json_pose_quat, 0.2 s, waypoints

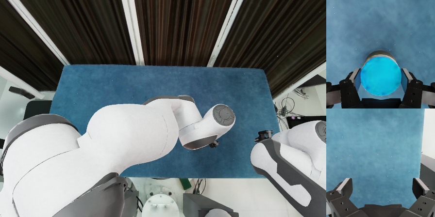R 301 -401 132, 0 0 -100, -100 -3 0, 85. L 363 -177 62, 0 0 -100, -65 -76 0, 54. Camera 189 -6 869, 36 1 -93, 4 -100 0
{"right": {"position": [0.301, -0.401, 0.132], "rotation": [0.000, -0.717, 0.697, 0.002], "gripper": 0.085}, "left": {"position": [0.363, -0.177, 0.062], "rotation": [0.001, 0.937, -0.348, -0.001], "gripper": 0.054}}

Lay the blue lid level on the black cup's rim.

{"right": {"position": [0.301, -0.401, 0.133], "rotation": [0.003, -0.715, 0.699, 0.001]}, "left": {"position": [0.364, -0.177, 0.063], "rotation": [0.002, 0.940, -0.342, -0.002], "gripper": 0.015}}
